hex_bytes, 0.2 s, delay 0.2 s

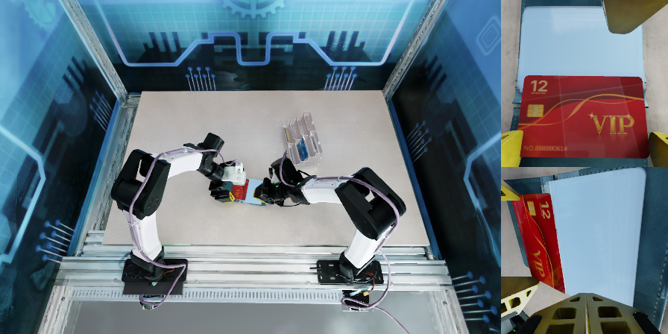R 12 927 409, -68 72 15, 70 69 -15, 0. L -71 930 450, 55 83 -9, -16 0 -99, 84. Camera 953, -1 87 50, 100 1 0

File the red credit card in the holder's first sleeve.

800800800800800800FFF83180183080080080036E
